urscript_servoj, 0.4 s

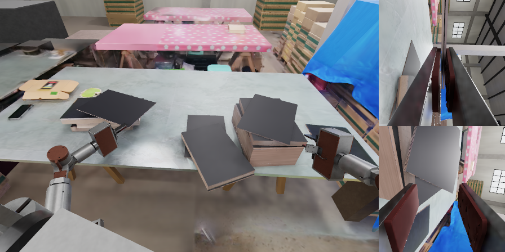R joints 141 -64 -121 -93 35 61 -76, 678 -231 276, 84 33 -43, 40 16 90, 34. L joints -95 -90 50 -97 -79 56 -14, 584 577 176, 97 -26 0, 0 0 100, 3. Torso joints 140. Base. Head 21 41. Camera 56 23 776, 71 27 -65, 36 -93 0
servoj([2.4581, -1.1165, -2.1089, -1.6304, 0.6127, 1.0585, -1.3323]) # right
rq_move(153) # right
servoj([-1.6519, -1.5691, 0.8737, -1.6992, -1.3836, 0.9785, -0.2369]) # left
rq_move(244) # left
set_torso([0.140])
set_base([0.000, 0.000, 0.0000])
set_head([0.3695, 0.7193])

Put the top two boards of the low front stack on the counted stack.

rq_move(158) # right
servoj([-1.7456, -1.6447, 0.7931, -1.7283, -1.1362, 0.7453, -0.3401]) # left
rq_move(255) # left
set_base([0.000, 0.000, -0.0002])
set_head([0.3673, 0.7187])
